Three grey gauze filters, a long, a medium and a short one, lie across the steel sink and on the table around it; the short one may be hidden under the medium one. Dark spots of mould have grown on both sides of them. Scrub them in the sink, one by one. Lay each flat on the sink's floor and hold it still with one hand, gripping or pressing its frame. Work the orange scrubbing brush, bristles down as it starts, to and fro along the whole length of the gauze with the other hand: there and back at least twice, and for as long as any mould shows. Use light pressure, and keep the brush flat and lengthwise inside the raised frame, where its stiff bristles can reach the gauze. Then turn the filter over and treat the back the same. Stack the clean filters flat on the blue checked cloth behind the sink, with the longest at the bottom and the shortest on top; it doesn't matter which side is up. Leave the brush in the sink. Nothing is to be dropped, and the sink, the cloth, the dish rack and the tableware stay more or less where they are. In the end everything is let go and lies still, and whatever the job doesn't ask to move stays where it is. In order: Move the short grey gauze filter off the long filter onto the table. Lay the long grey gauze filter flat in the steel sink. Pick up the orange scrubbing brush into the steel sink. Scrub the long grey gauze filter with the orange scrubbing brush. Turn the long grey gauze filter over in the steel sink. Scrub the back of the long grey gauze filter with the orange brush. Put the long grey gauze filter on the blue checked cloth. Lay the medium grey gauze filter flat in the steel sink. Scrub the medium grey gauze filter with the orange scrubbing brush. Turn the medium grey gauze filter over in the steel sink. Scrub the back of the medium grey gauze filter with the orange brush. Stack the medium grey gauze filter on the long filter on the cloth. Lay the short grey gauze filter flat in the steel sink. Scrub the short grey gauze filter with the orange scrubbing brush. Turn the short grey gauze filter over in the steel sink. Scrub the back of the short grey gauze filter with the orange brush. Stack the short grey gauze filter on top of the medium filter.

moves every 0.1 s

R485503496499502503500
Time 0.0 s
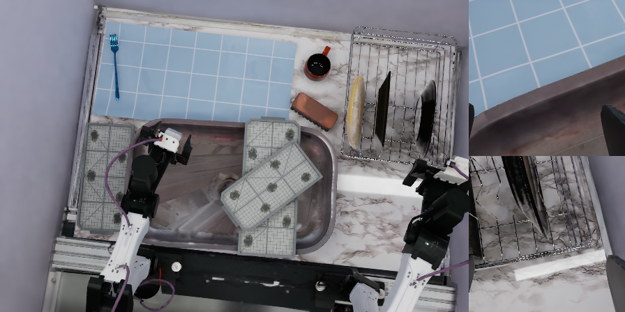C583 R626806287529543586595493471085 L458832313534526590592511462086

R470507493497505506500
R447512487495509511490
R433514480494514514490
R429517473493519516487
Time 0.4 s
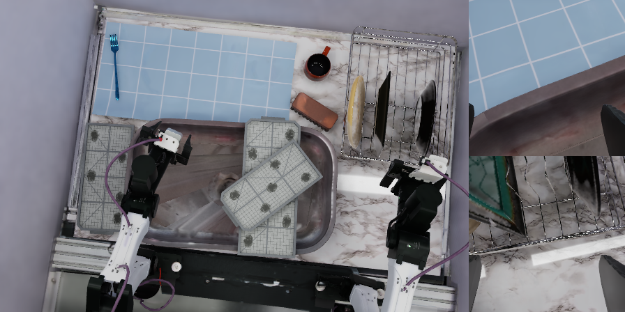C583 R607809286524549584596500472075 L458832313534526590592511462086

R432521469491523518493
R436524468490527518489
R439522469490529517493
R440516472492530516489
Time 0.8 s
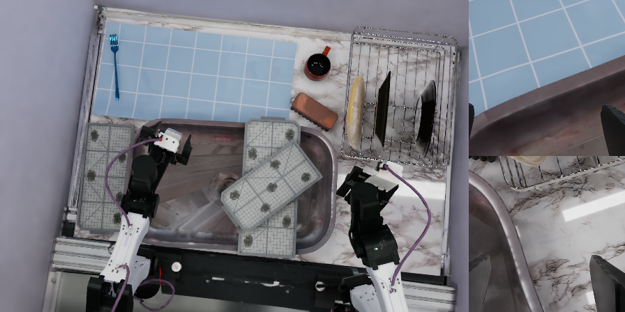C583 R579817278523564574592511462063 L458832313534526590592511462086

R441514473493531516493
R442514473494531515489
R442513473494531515493
R441513474494530514489
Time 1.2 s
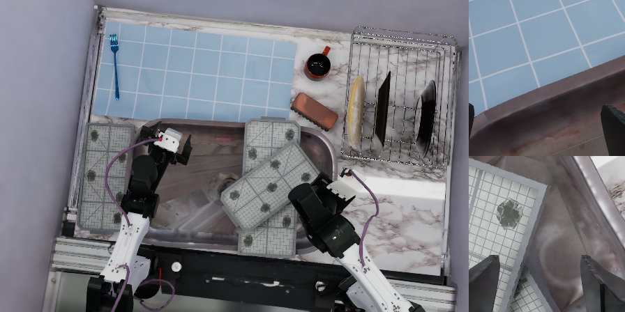C583 R554823270524575561581519444051 L458832313534526590592511462086

R441512475494529514493
R451509478496526512492
R459508480496523511500
R480503485497517507500
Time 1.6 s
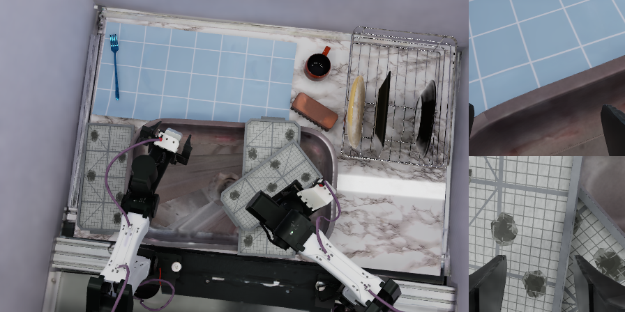C583 R535828265525581553566526429042 L458832313534526590592511462086

R495499490498512503500
R506497494499508500500
R508496495499505499500
R507496496499503498500
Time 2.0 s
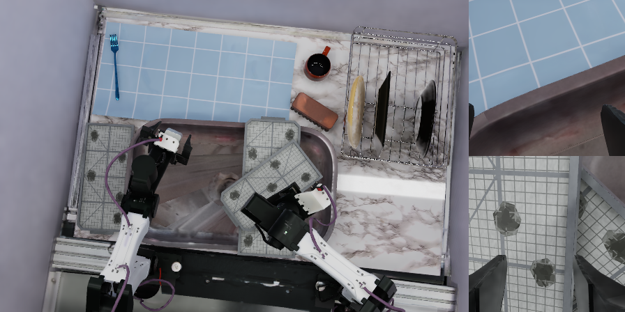C583 R533828264525583550560527425042 L458832313534526590592511462086

R506496496499502498500
R506496497
R504498498
R503499498
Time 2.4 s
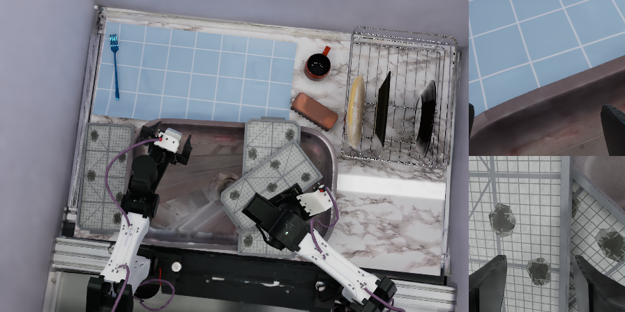C583 R535827263527583549559526423042 L458832313534526590592511462086

hold
hold
hold
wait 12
R501505502495500496500
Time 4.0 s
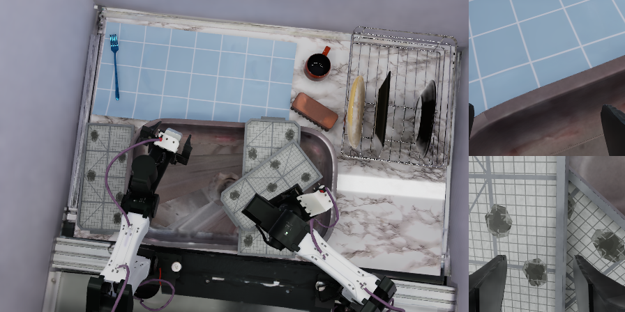C583 R535827263528583549559525423042 L458832313534526590592511462086

R502510502489500491500
R505516501485500488500
R510521496481500486500
R514523492484500489500
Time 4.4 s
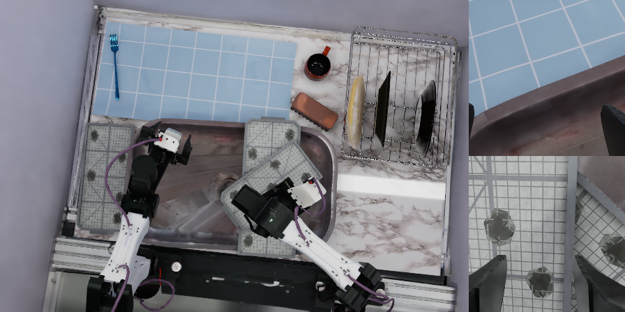C583 R533832265536583542561513422042 L458832313534526590592511462086

R513521490487501493500
R511517489490500497500
R510519489491500498500
R508520490492501498500
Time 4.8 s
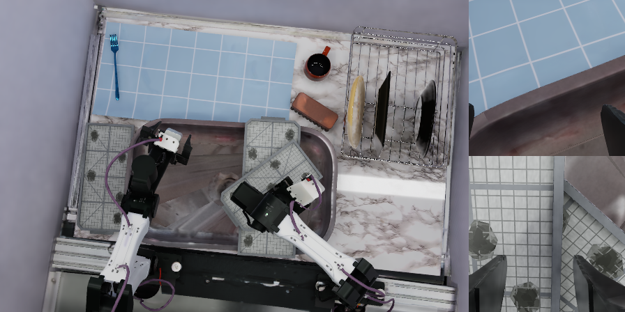C583 R534835264540583538562506422042 L458832313534526590592511462086

R506518493494501500500
R505514494495501501500
R504515494495501501500
R504514494495501501500
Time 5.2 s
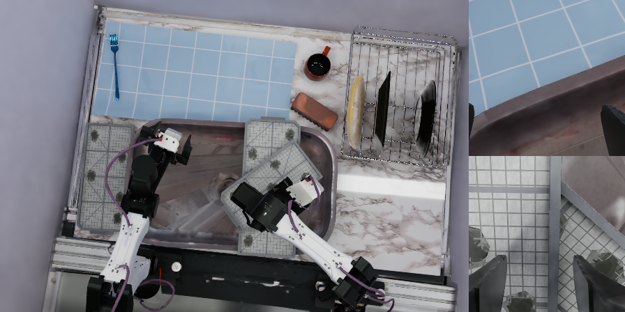C583 R535838264541583537562505422042 L457832313534526590592511462086

R505515494495501501500
R505514494495501501500
R505512494495501501500
R505508494496501501500
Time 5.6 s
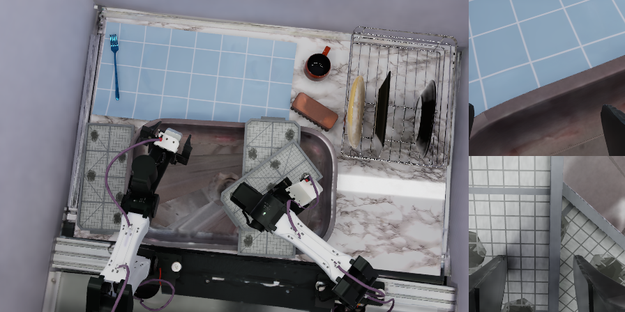C583 R534841264540583537562505422042 L458832313534526590592511462086

R505507494495501501500
R506506493495501501500
R506506493495501501500
R506505494496501500500
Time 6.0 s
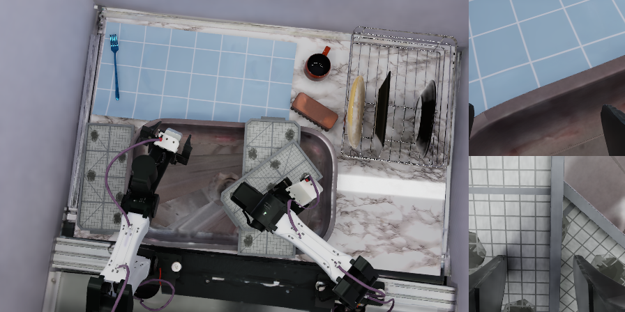C583 R534841264539584537562505422042 L458832313534526590592511462086

R505505494496501500500
R505504494496501499500
R505504494496500498500
R505504494496500498500
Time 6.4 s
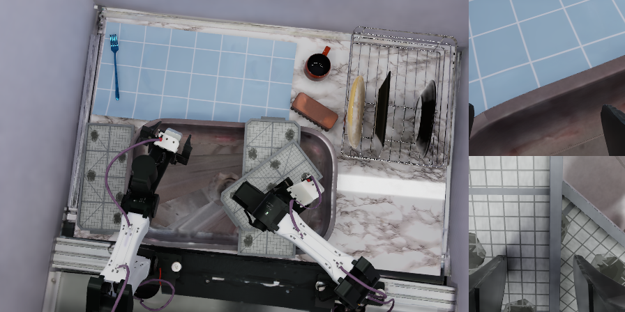C583 R534841264538585536561506421042 L457832313534526590592511462086

R505504494496500498500
R505504494496500498460
R505504494496500497460
R506504493496499496471
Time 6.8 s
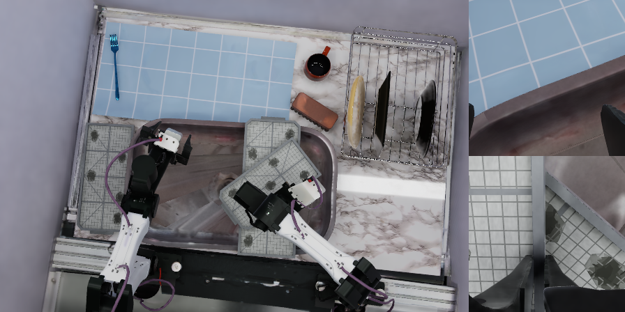C583 R535841264538585536561505421007 L457832313534526590592511462086

R503502495497500497494
R503502495497500497494
R503502495497500497494
R503502495497500497494
R503502495497500497494
R503502495497500497494
R503502495497500497494
R503502495497500497494
R503502495497500497494
R503487496502500501494
R502472496507500505494
R502450496514500510494
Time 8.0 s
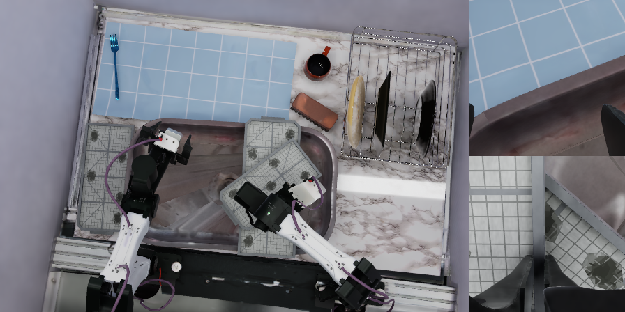C583 R536840263538585536561506421007 L457832313534526590592511462086

R501430498521500515494
R506418502525501517494 L510500492497498500494
R508414505527502518494 L520500484493495500494
R521425509524505514494 L536500471488492500487
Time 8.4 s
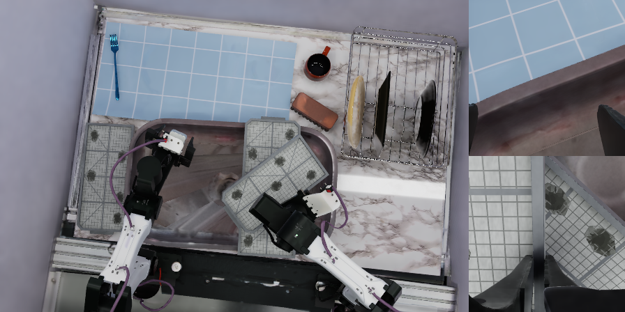C583 R538820262523584550559529424007 L462834309534531589592510462080

R533436510520507510494 L544496464485487500491
R553451512513510504494 L546491461483482499485
R570461514507512500494 L543492460481478500490
R580469507503513497494 L538499459478475501484
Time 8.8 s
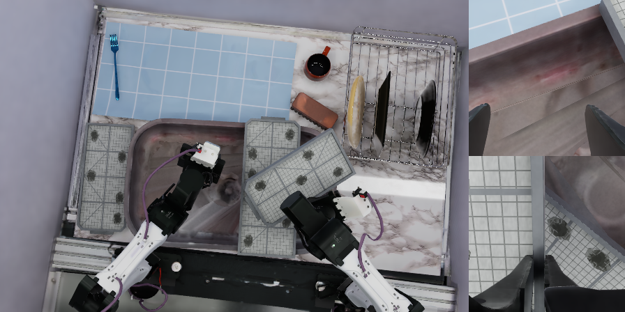C583 R554810265526581553548537420007 L483830297531544585593504464063

R582475498499511497494 L536507457476473503490
R577479485497508497494 L533510456477473504485
R575483477495507497494 L532508455478474504491
R572488469494506496494 L523505461482476504489
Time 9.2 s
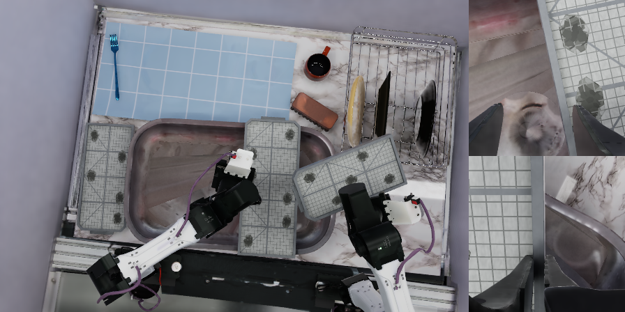C583 R582805261536583543534531411007 L502831283517563576598500478046

R570492464493505495494 L516503467485478503494
R567495461492505495494 L500503479491483503500
R565495460493504495494 L491501488495487503500
R557501465493502495494 L486499495499491503500
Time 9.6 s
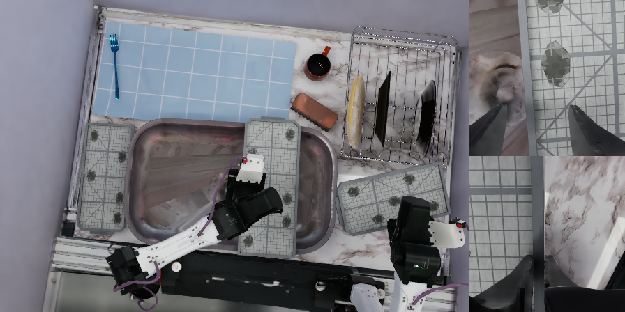C583 R603805248544585529522521405007 L506833277508572569599499490042

R551507472494499495494 L490495499501493502500
R539519486496496495494 L494494501502495501500
R534527496498495494494 L496493502502496501500
R524536506501494493494 L497494502502498501500
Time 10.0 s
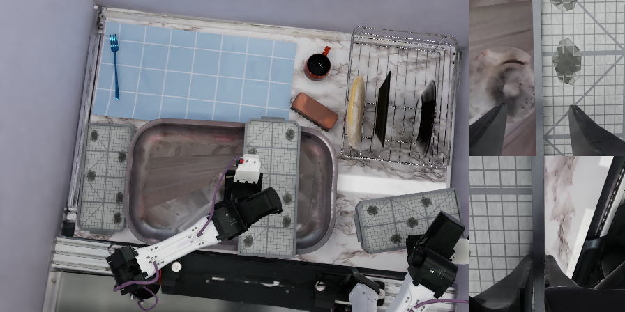C583 R617816234544589513516506402007 L504832276504572569600500495042

R520540513503495492494 L498497501
R516541518505496491494
R516542520506498491494
R516542521507499490494
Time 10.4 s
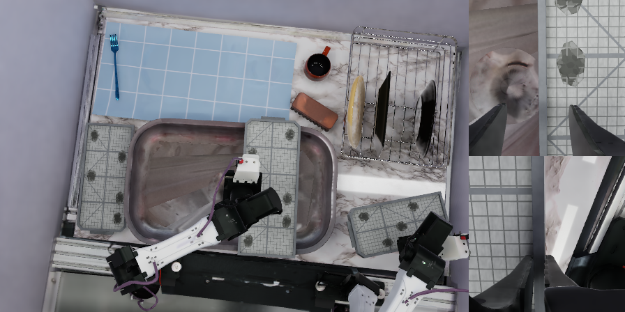C583 R617835233541591509521500402007 L504832277502571570600501496042

R517542521506500489494
R518536521507501489494
R518530523507501488494
R519523523509501488494
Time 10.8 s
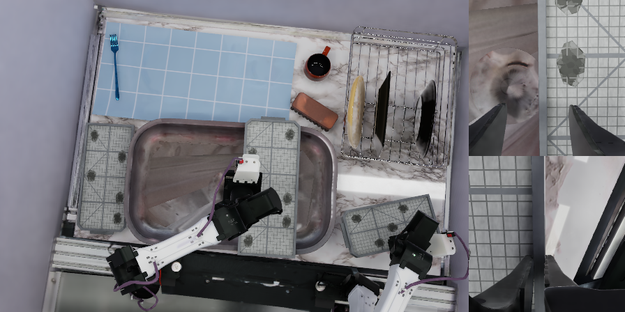C583 R617852232542591506522496403007 L504832277502571570600501496042

R518520523509501489494
R518508522509502490494
R517497521509502490494
R517489520509502490494
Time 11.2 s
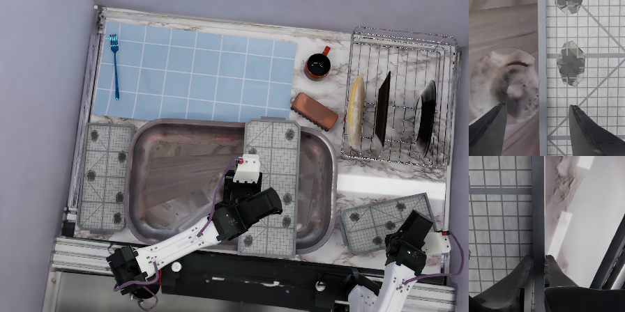C583 R618858234544590508522498403007 L504832277502571570600501496042

R515489517508502491494
R513490515506502492494
R512490514506502493494
R510491512505502494494
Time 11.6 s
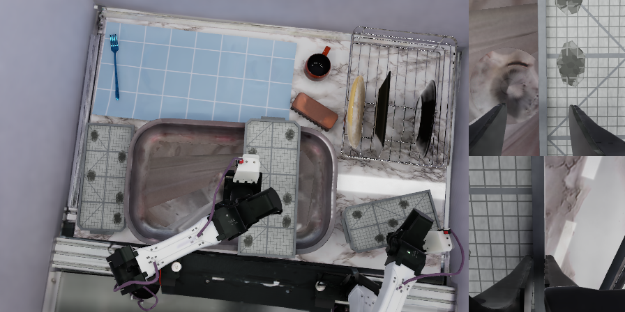C583 R619857236547588510522499402007 L504832277502571570600501496042

R508492510505502495494
R505493507503502497494
R503494505503501498494
R502495503
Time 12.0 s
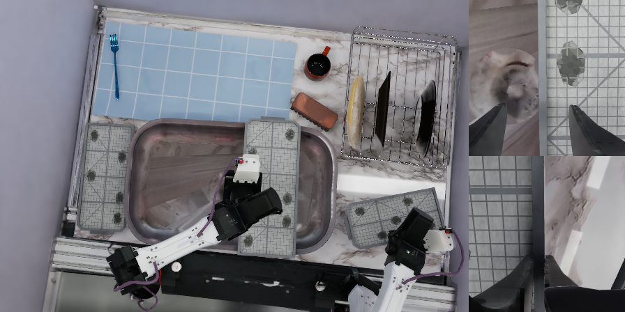C583 R621856237550586512521501402007 L504832277502571570600501496042

R501496502
R501497502
R500498501
hold
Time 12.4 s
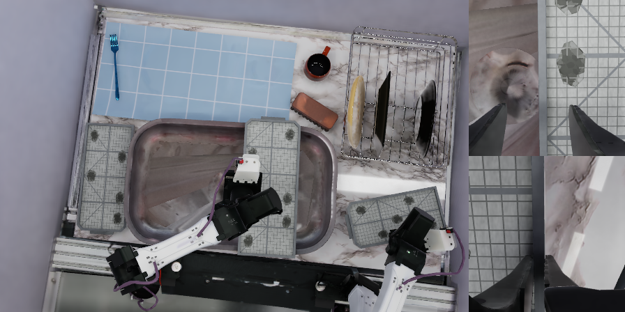C583 R621855238550585513521502402007 L504832277502571570600501496042

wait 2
R500509500 L502509498
R501517501499500501494 L503519496
R501527501 L502528496
R500535499497499503494 L501532496
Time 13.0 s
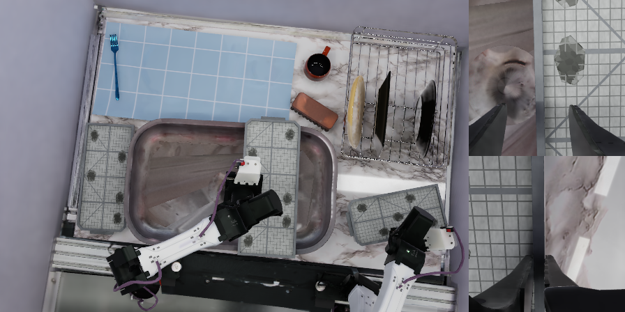C583 R622857239551585514521504402007 L504837276502571570600502494042

R498532497497499504494 L501522499
R498526498498499503494 L502518501
R498523499 L503516501
R496521497498498503494 L501514500
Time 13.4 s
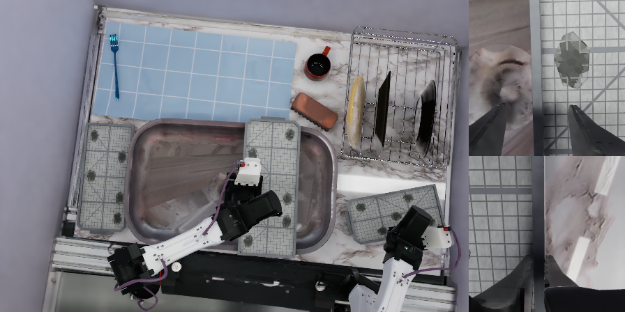C583 R623862240551585514520504402007 L504842276503571570600502494042

R495522494497498504494 L500514500
R494520494497498503494 L500513500
R494520493497498504494 L500514500
R493520493497498504494 L499512499
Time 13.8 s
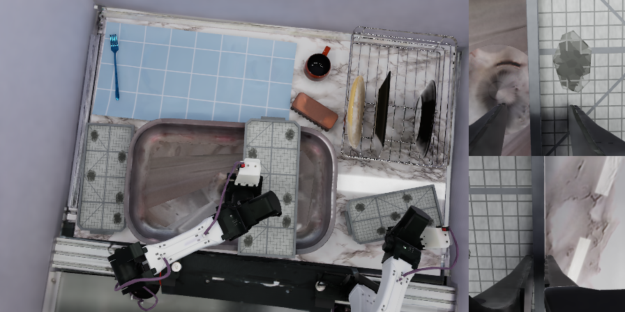C583 R623865240551585514520504402007 L505845276503571570600501494042

R493520493497498504494 L499509499
R492521492497498504494 L499506499
R492522492497498504494 L498506499
R492519492496498504494 L497506498
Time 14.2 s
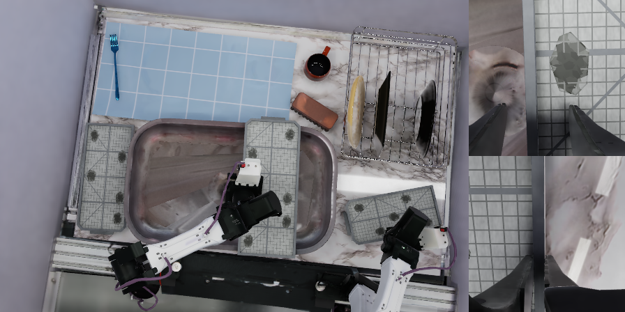C583 R622867240551585514520504402007 L505846276504571570600501494042

R493516493497498504494 L497506498
R493514494497498504494 L497505498
R493513493497498504494 L497505498
R492513492496498504494 L496505498
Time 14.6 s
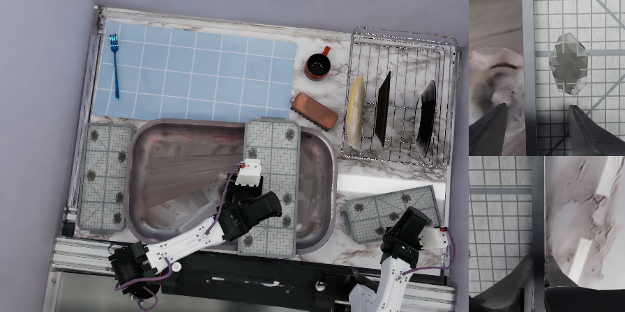C583 R623867240552584514520505402007 L505846276504570571600500495042

R492514492496498504494 L496505498
R493512493496498504494 L496505498
R495508495498499503494 L497505498
R498503499 L496505498
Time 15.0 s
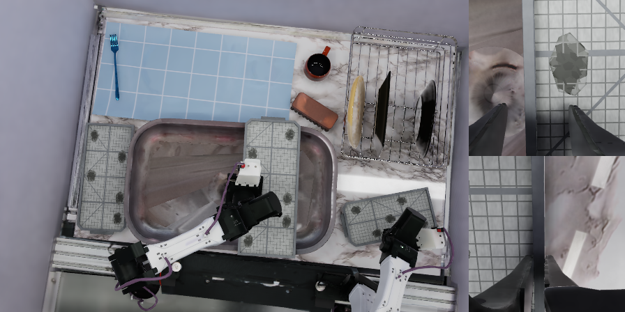C583 R621871239549586513521503402007 L505846276504570571600500495042

R499501498 L496505498
R499501498 L497505498
R499501498 L497505498
R498501498 L496505498
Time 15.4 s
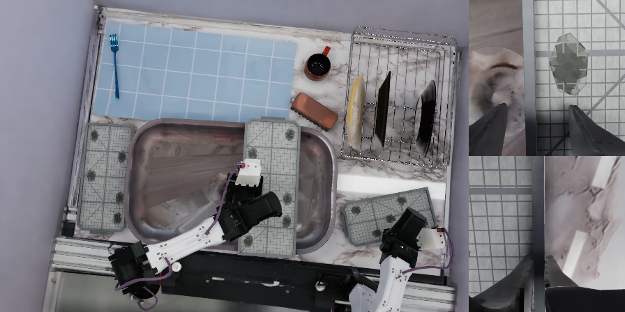C583 R621871239549586513521503402007 L505846276504570571600500495042

R498501498 L496505498
R498501498 L497505498
R498501498 L496505498
R499501498 L496506498
R499501498 L496505498
R499500498 L496505498
R499500499 L496505498
L496505498
L496505498
R499501499 L496505498
L496505498
R499498499499500500523 L496505498499499501460
R500495500499500500523 L496505498499499501460
R501493501500500500521 L495505498498499502472
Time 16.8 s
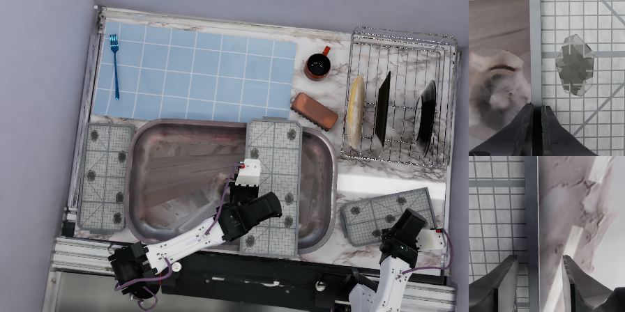C583 R620871237547587511521501402028 L506846276504570572600499495007

R503490504 L495506497498500502493
R504487505 L496505497498500502494
R505483506502500497500 L496506498498500502494
R506479507502500497500 L496505497498500502493
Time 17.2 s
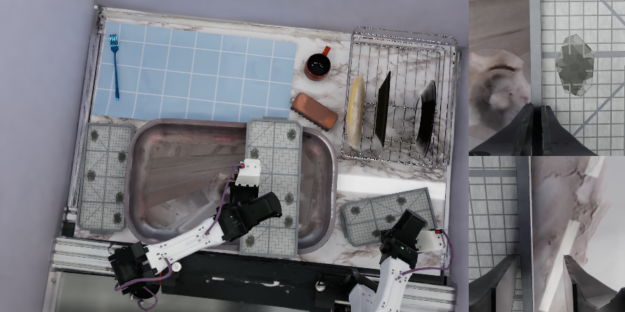C583 R619871236545589510521500402029 L506846276504569572600499495007

R508475509503500496500 L496506497498500502493
R509461510504500495500 L495491497498500502493
R508450510504500495500 L495477497498500502494
R505437511504499496500 L496469499498504502494
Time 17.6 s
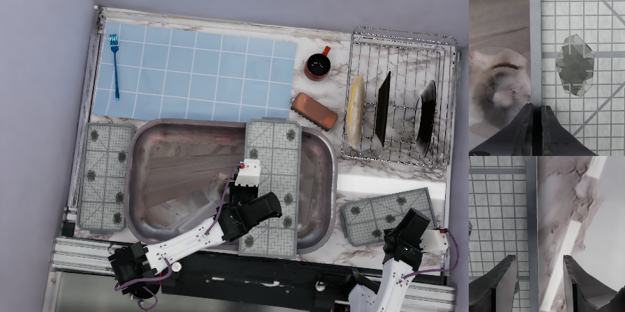C583 R620862237546588511521501402029 L505845276503570571600501495007

R501431510503497496500 L498461500498508501493
R487437514501488497500 L500466505499519500493
R474444518501481497500 L501468507500528498493
R459455527501470497500 L501471512502537496493
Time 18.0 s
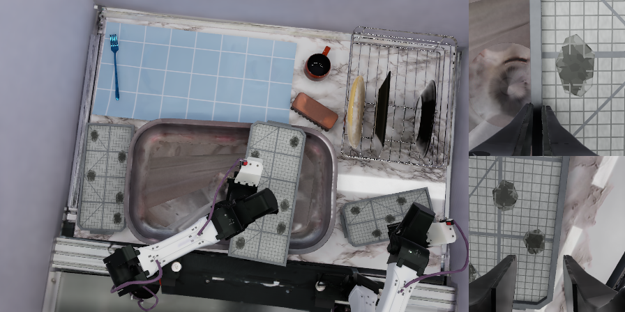C583 R615844243545587520534504406029 L503840276510574567598504480007

R452461533502465497500 L504477513503543495493
R450466540503462496500 L510481513503547494493
R450468545504461496500 L516481513504550494493
R451474551505460496506 L519480512504551492493
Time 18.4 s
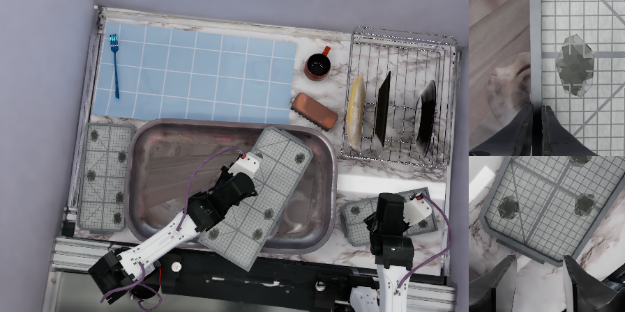C583 R598836253534587536569504428030 L499841279532577555584503447007

R451477555506459496506 L519479511505552491493
R451480561508458497514 L518480509505554491493
R450479569511457498510 L517481508505554491493
R449481575513456499516 L517484507505554491493
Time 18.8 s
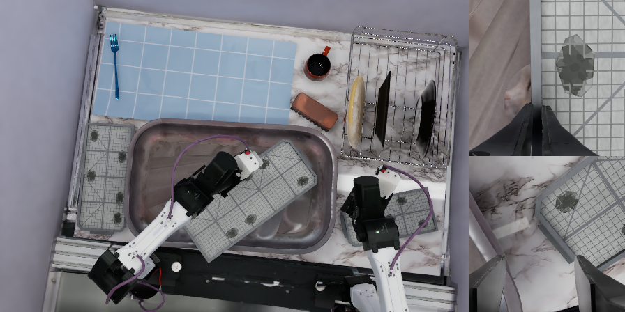C583 R583835266517588545592502461045 L499842283553577534555499417007

R447482578514455499510 L518485508505554490493
R446482580515454499516 L516487506505551490493
R445481582515453499510 L513491503504548490493
R448481584515452498514 L512503499504539490493
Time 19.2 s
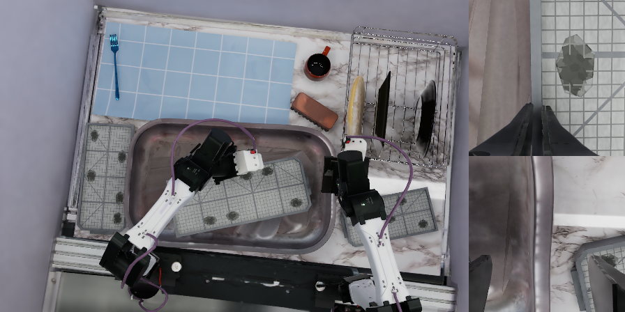C583 R569836284496587549600503503063 L500845287564576509517497402007

R450481585515452497508 L510514497503530490493
R456482587515452494505 L509521496503521491493
R460484587515452492500 L509526497502514491493
R467486587516452489500 L510525501503509491493
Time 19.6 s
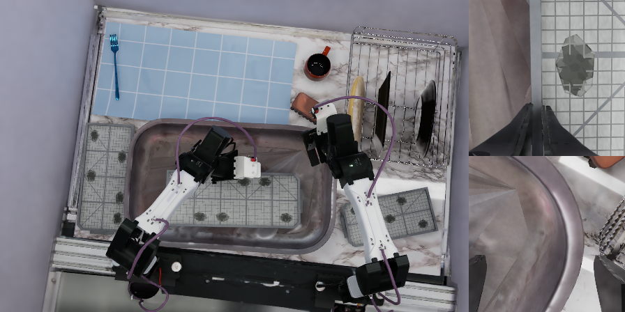C583 R558836308479585548590498544069 L500856284565576496499495400007

R473489585515452487500 L511520505504506490493
R480498572511458488500 L512505508505504490493
R486505562508464490500 L513493509505504490493
R492518543503474495500 L513486509504504490493
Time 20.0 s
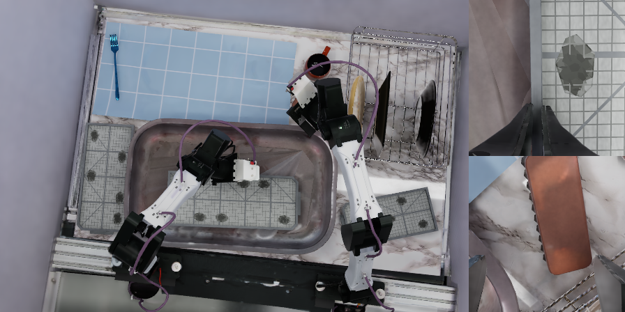C583 R551839331469584544566486574069 L500863284565576496498496400007

R499525532500483499500 L512485507503504491493
R503528523498490503500 L510486505502504492493
R503527521498494505500 L510486505502503492493
R499513517500496505500 L509487505501503493493
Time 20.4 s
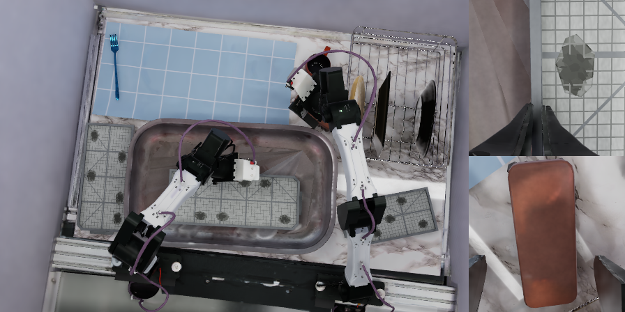C583 R553852336465587535559492581069 L501862284567574495496497400007

R495501513503497504500 L508488505501502494493
R493491510505497503500 L506490504501502496493
R492486510506497503500 L504493502
R493486510506498502500 L502497501
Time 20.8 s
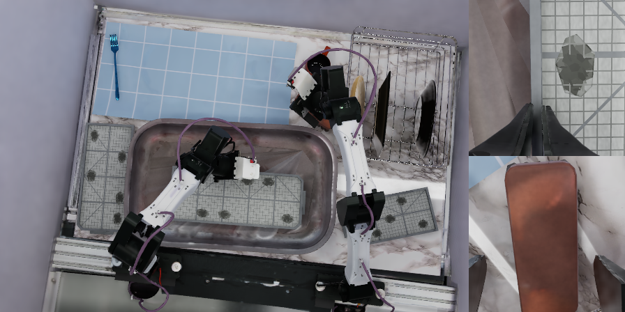C583 R553854337463587533558494581069 L503860286571570495494499400007

R493486510506498502500
R494489509506499502500
R495494506504499501500 L499502499
R497497505503499501500 L498502499
